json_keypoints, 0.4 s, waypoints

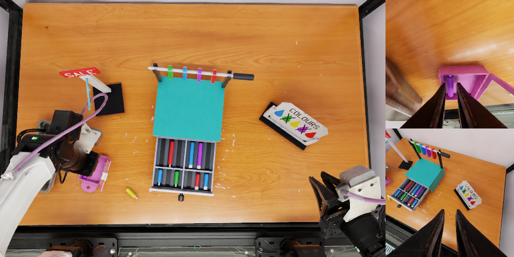R 235 -262 282, 65 25 -72, 35 -94 0, 18. L 251 299 24, -19 6 -98, -28 -96 0, 17. Camera 298 -3 755, 8 -2 -100, 0 -100 2
{"right": {"points": [156.8, -291.4, 367.8, 228.3, -244.0, 281.7, 241.7, -279.5, 281.6]}, "left": {"points": [273.7, 292.2, 141.8, 245.5, 281.5, 24.2, 256.1, 317.4, 24.3]}}

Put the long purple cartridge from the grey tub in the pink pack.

{"right": {"points": [156.8, -291.2, 367.8, 228.4, -244.0, 281.7, 241.6, -279.2, 281.7]}, "left": {"points": [273.3, 286.5, 188.8, 244.8, 275.1, 71.3, 255.6, 311.6, 71.3]}}
